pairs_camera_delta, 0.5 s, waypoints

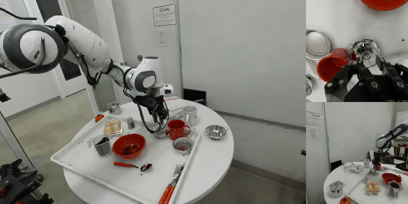R 30 103 894, 12 87 47, -74 -24 63, 34. Camera 583, -13 -89 -44

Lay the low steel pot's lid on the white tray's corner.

position x=+9 y=+25 z=+17 rotation rx=+0.2 ry=+3.7 rz=-0.6 grip=-1
